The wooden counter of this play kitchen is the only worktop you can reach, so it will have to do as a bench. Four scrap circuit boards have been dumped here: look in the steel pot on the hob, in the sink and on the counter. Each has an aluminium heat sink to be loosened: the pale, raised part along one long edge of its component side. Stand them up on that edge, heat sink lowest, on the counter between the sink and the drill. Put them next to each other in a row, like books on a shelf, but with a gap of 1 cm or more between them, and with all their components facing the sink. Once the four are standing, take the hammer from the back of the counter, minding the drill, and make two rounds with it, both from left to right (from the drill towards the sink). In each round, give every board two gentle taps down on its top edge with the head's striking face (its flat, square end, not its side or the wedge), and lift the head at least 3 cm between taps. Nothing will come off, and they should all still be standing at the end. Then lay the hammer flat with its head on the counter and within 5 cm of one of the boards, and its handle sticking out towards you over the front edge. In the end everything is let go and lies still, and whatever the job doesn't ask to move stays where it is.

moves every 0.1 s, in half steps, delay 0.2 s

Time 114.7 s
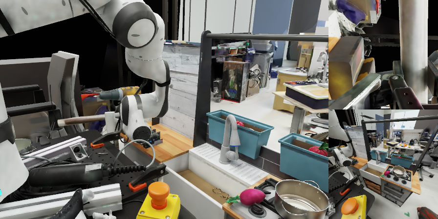C518 R448601523464512592494401511031e474490404

R495480516506498499490
R496428514
R495414512
R496414505e499420494
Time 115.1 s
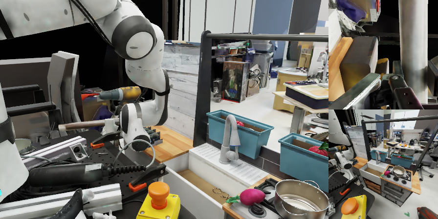C518 R448603524464509593495400508031e474493404

R497486495e492474507
R496558489
R495600487
R495618491
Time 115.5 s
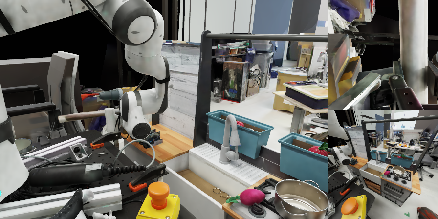C518 R448594525464509593493401507031e474488404

R496590505
R498558513505498502490
R496480518507496501490
R496428514
